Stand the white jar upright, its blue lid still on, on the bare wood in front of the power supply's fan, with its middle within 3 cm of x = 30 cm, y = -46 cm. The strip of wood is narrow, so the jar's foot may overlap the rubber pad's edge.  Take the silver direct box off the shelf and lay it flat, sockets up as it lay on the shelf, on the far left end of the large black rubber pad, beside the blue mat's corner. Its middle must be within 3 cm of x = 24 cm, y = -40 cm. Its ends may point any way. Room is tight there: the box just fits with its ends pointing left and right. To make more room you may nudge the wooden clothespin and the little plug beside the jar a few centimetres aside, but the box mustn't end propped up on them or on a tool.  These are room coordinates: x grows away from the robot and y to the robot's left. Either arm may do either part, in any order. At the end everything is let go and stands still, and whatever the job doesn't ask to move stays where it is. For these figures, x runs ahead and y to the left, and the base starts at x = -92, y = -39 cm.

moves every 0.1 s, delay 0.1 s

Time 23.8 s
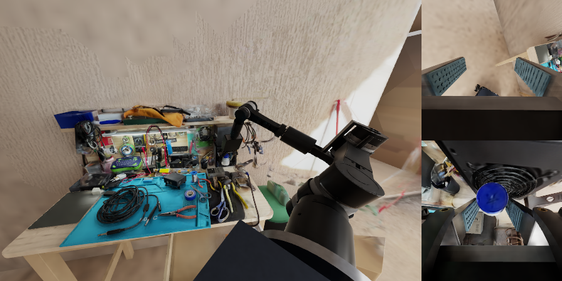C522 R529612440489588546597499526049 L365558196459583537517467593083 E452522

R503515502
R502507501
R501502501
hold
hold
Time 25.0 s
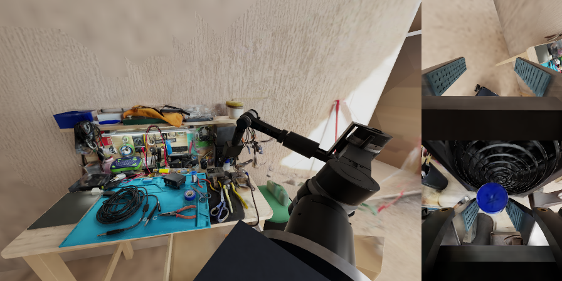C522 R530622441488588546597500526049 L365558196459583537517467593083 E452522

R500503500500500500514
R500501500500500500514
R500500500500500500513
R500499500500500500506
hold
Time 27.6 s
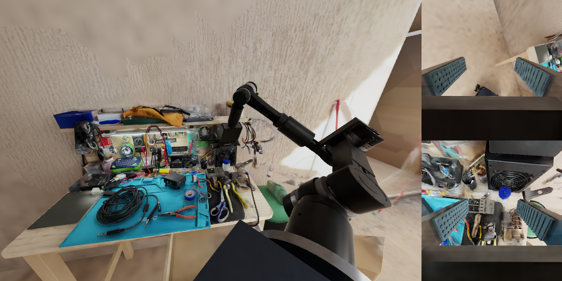C522 R522592425488588546597499526081 L365558196459583537517467593083 E452522

hold
hold
hold
hold
hold
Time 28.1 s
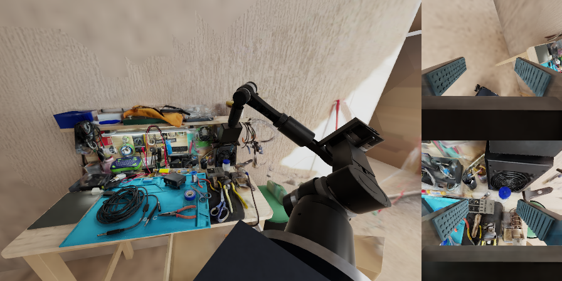C522 R522592425488588546597499526081 L365558196459583537517467593083 E452522

done
